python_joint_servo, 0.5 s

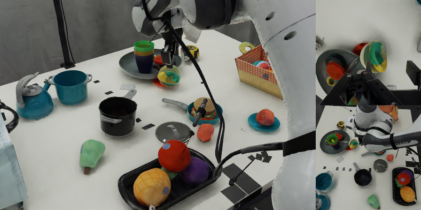R joints -9 48 -12 -78 0 143 -52, 759 -274 148, 22 -23 -95, -54 78 -31, 59. Camera -101 368 698, 68 -46 -57, -56 -83 0
arm.servo_j([-0.160, 0.843, -0.210, -1.360, 0.007, 2.488, -0.901])
arm.gripper.move(0.059)

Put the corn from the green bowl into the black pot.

arm.servo_j([-0.121, 0.955, -0.253, -1.202, -0.040, 2.456, -0.848])
arm.gripper.move(0.060)
